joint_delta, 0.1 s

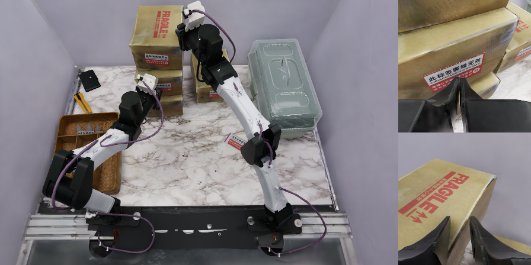R joints 35 133 146 -8 3 -5, 561 65 399, 85 52 8, 52 -85 6, 25. L joints -19 86 47 34 1 1, 441 154 210, 94 -34 -10, -34 -94 -1, 0. Camera -133 -19 982, 46 1 -89, 4 -100 1

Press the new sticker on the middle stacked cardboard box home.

R520493504464478514501 L504507508481514495500
